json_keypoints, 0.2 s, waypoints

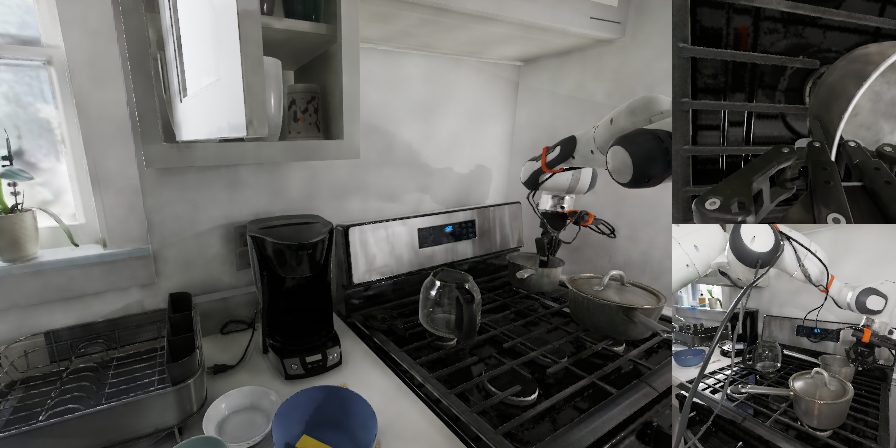R 599 -404 119, -5 21 -98, -9 97 22, 8. Camera 39 643 497, 86 -46 -23, -47 -88 -2
{"arm": {"points": [605.9, -430.0, 236.1, 600.7, -417.8, 116.1, 598.3, -391.1, 122.0]}}

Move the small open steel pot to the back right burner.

{"arm": {"points": [611.4, -432.3, 212.3, 609.0, -415.8, 93.0, 606.6, -396.1, 97.6]}}
